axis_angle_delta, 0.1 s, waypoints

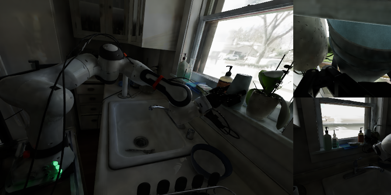R 758 -317 354, 74 -39 54, 47 88 0, 76. Camera 85 -500 506, 55 72 -42, 82 -56 11

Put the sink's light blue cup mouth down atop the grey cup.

position: 0.0 0.0 -0.3; rotation: 0.50 0.60 -0.62 0.7; gripper: 8.8
